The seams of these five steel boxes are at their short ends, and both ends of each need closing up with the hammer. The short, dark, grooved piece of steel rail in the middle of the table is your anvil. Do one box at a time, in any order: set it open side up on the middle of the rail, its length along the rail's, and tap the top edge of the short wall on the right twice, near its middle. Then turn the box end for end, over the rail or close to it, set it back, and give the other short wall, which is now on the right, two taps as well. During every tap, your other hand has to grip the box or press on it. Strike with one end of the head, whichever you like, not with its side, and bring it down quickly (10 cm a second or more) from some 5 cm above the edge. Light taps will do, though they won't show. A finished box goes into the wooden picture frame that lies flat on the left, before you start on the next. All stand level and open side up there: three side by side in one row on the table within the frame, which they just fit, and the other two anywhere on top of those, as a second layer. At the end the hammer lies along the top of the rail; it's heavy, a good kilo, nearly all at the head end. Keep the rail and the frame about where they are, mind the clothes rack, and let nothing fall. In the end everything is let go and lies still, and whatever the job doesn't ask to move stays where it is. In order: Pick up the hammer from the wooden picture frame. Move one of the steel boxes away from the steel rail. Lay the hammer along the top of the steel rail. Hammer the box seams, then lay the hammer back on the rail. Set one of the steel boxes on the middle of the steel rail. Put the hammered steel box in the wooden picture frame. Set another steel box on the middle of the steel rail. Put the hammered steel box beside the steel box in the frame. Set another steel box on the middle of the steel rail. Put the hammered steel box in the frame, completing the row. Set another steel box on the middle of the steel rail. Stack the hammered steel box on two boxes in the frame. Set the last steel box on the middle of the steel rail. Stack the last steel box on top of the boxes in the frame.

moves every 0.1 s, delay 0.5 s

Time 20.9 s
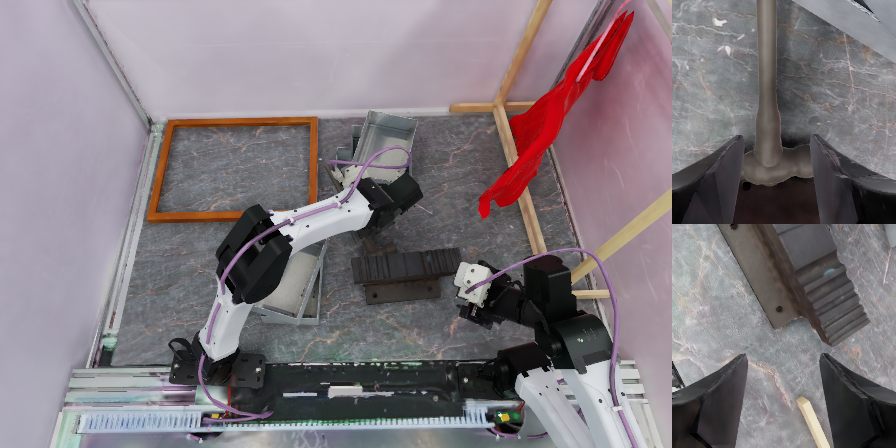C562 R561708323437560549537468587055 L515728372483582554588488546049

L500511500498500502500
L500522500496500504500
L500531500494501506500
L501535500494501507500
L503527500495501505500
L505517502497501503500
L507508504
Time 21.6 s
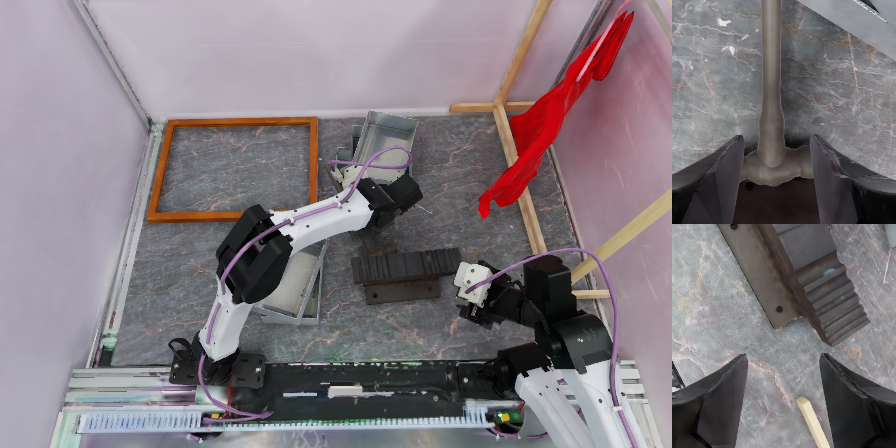C562 R561708323437560549537468587055 L515730372482583553588490546049

L508503505499501499500
L508501504
L507500504
L507499503
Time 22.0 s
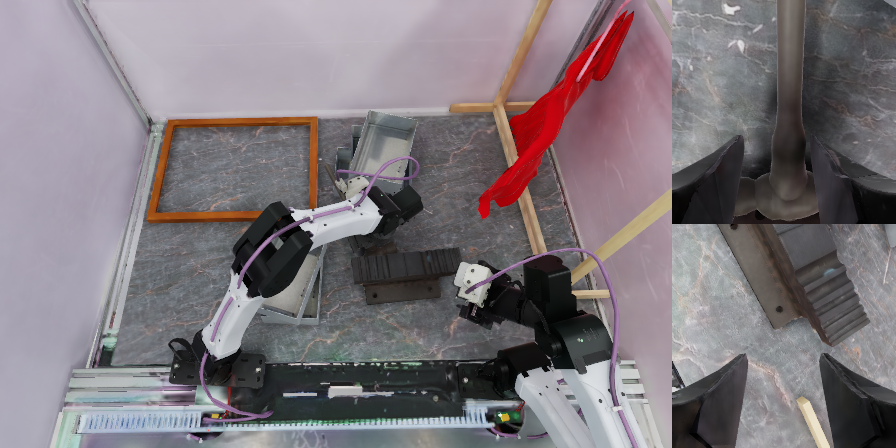C562 R561708323437560549537468587055 L513742371474584547589501546049

L507497503
L507497503
L506498503
L506497503
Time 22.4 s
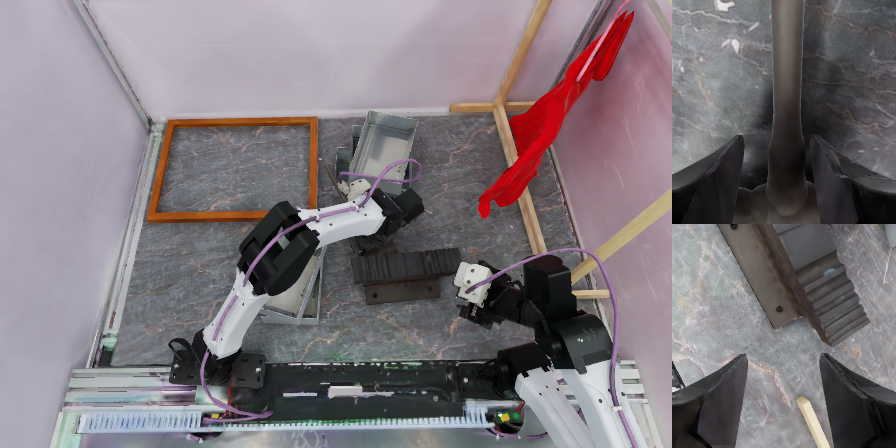C562 R561708323437560549537468587055 L513744371473584547589503546049

L506498502
L505498501
L503499500
hold
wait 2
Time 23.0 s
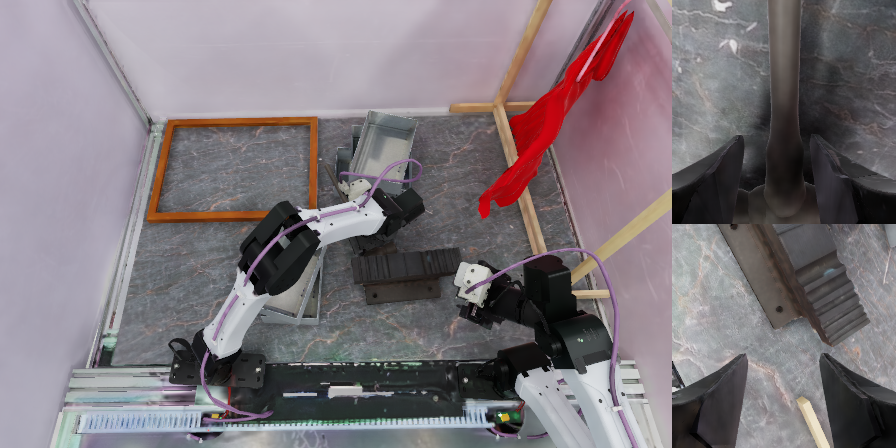C562 R561708323437560549537468587055 L514744372474584547589502546049

hold
hold
hold
L500500500500500501460
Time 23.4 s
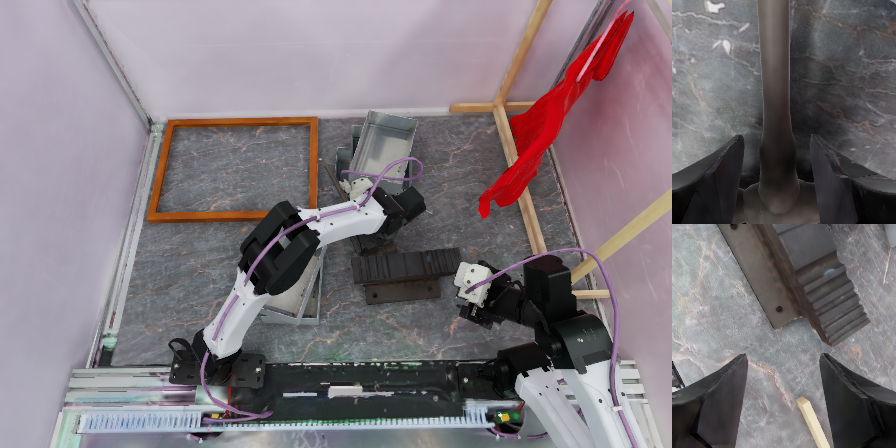C562 R561708323437560549537468587055 L515744372475585547589501545049

L500500500500500501460
L500500500500499501462
L499500500500499501475
L499500500500499500475
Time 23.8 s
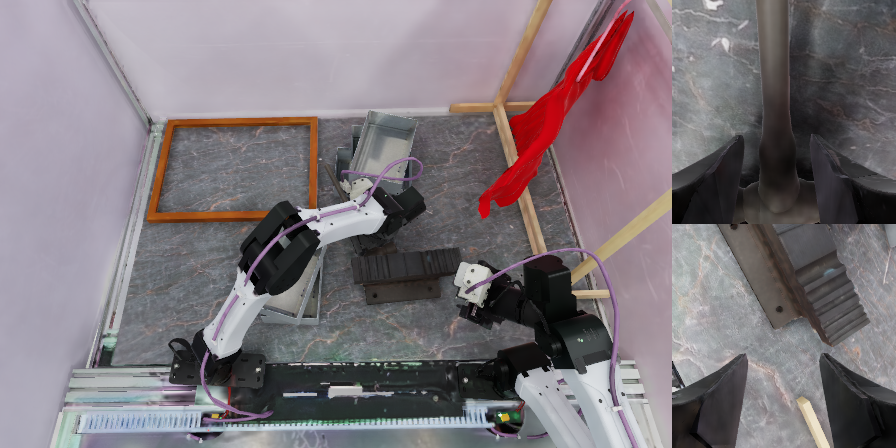C562 R561708323437560549537468587055 L515744371475585547589501545049

L499500501500499500475
hold
hold
hold
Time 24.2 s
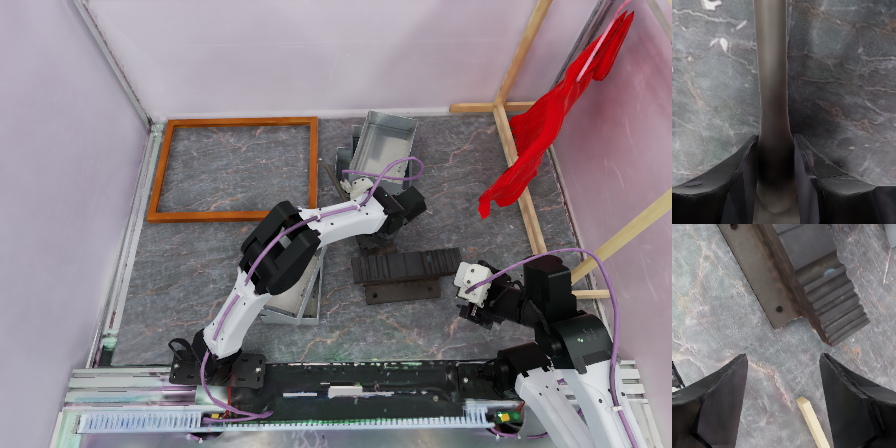C562 R561708323437560549537468587055 L515744372475585546589502545026

hold
L502494503502500499490
L503489505504500498490
L505478510507499496490
L507468514510499494490
L508452519513497491490
L509437524517496488490
L507421527520493485490
L505405530523489481490
L503389532526487478490
L502375534528486475490
L500367533529488474490
L497366529530489474490
L494377520526493477490
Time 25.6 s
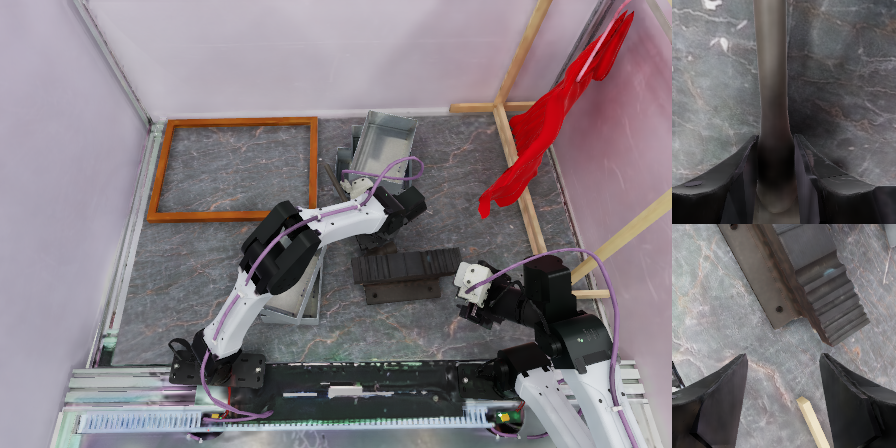C562 R561708323437560549537468587055 L515743372475585546588501547026

L492387512523495480490
L492402510520497483490
L494412509519497484490
L497423512518497485490
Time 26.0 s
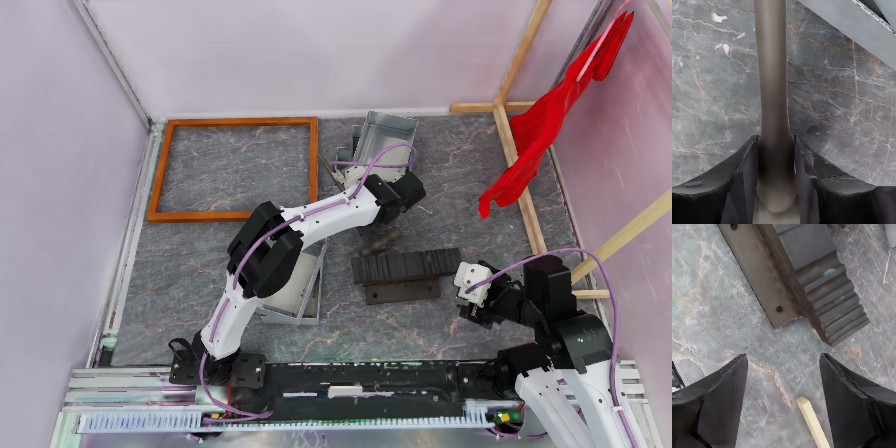C562 R561708323437560549537468587055 L516726375482583553583484553026

L500428515518497485490
L502431516518497485490
L503431517518497485490
L504431517519497484490
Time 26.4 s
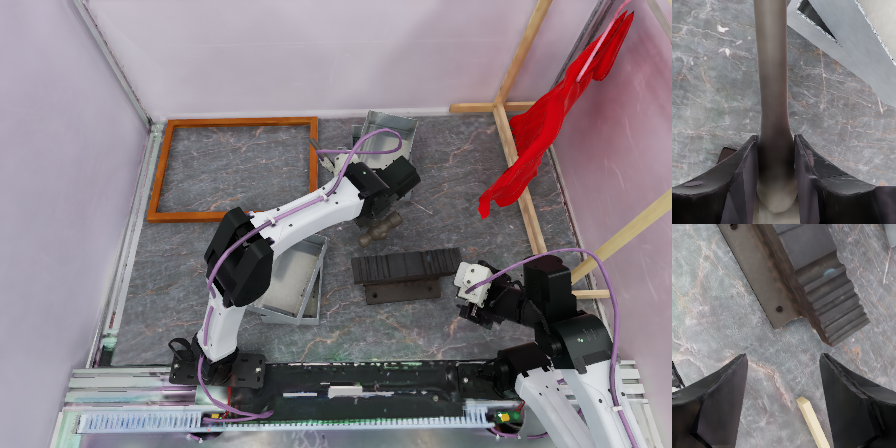C562 R561708323437560549537468587055 L514714373486582556582478553026

L504431518519497484490
L504432517518497484490
L504437517517497485490
L503449515515498488490
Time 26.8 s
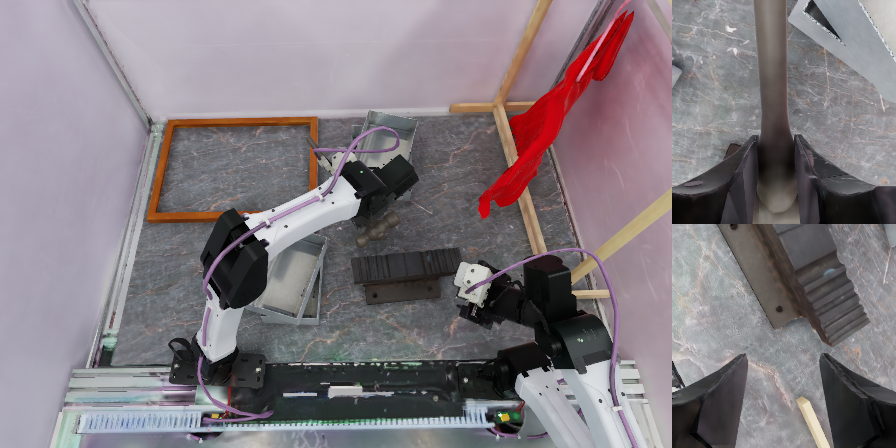C562 R561708323437560549537468587055 L513713372486582555582479553026

L501466511511498492490
L500484506506499496490
L502499503
L505506501
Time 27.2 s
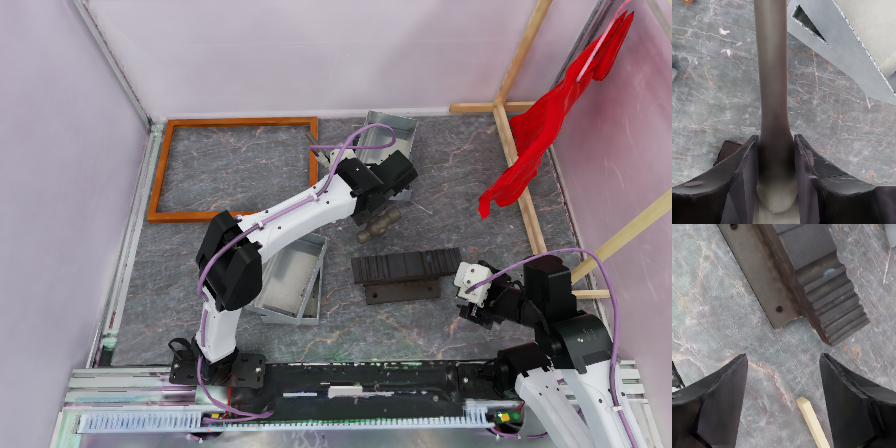C562 R561708323437560549537468587055 L514702375492578562579467551026

L505507500
L505507500
L504507500
L503508499
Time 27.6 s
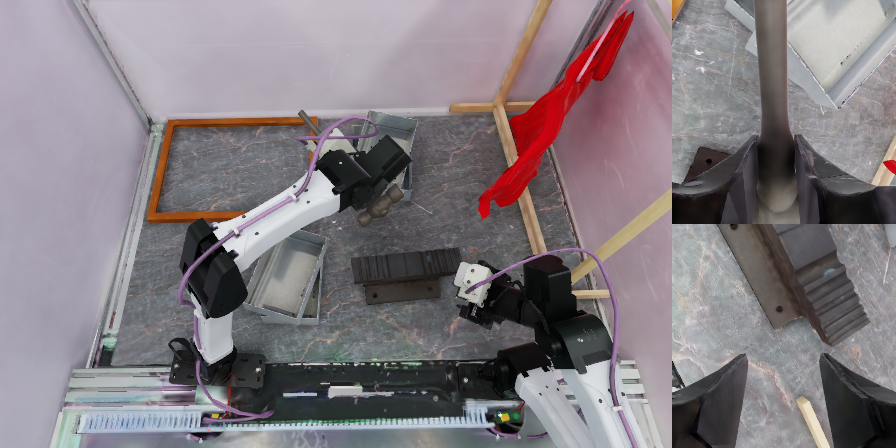C562 R561708323437560549537468587055 L513694377494573568577459550026

L503508499
L502508498
L502508498
L502508498
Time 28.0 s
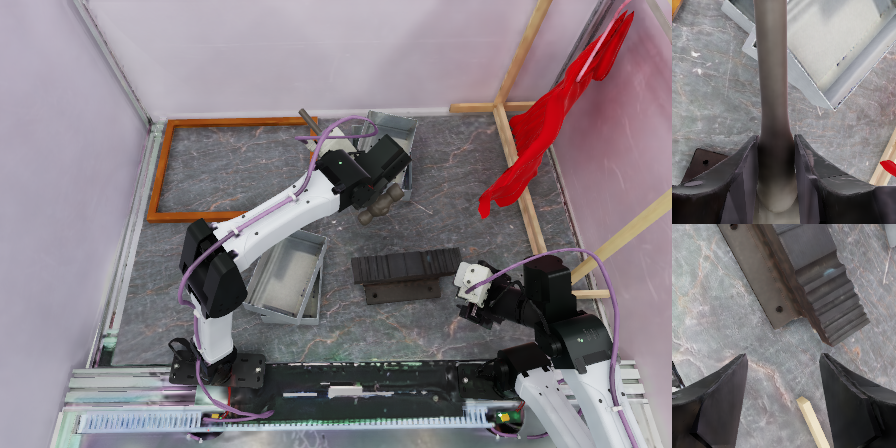C562 R561708323437560549537468587055 L513694377495572569576458549026

L503507496497506502490
L505505493497511504490
L508502489497519506490
L510497486497525507490
L510495482498530508490
L509491477498533508490
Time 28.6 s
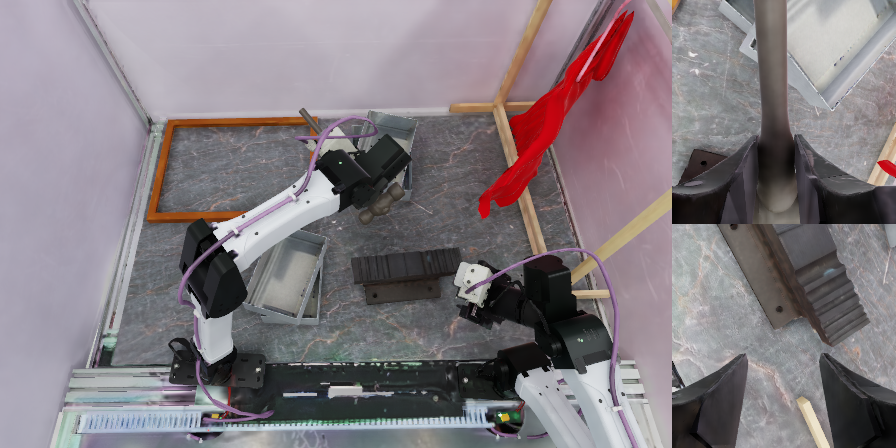C562 R561708323437560549537468587055 L514694377496572569577459548026

L507488473499535508490
L506483469499537508490
L505477468501538506490
L505476467501538505490
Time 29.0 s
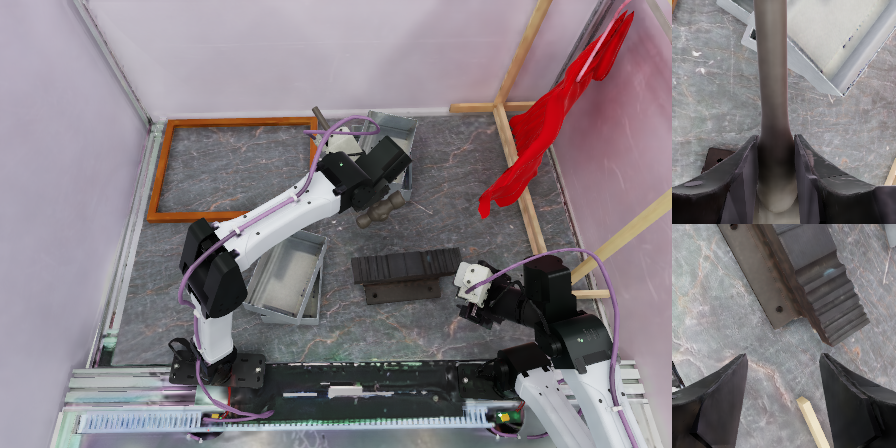C562 R561708323437560549537468587055 L515697375501575566587467536026

L506479466501539505490
L506483465500540506490
L506487464499540506490
L506490464499541506490
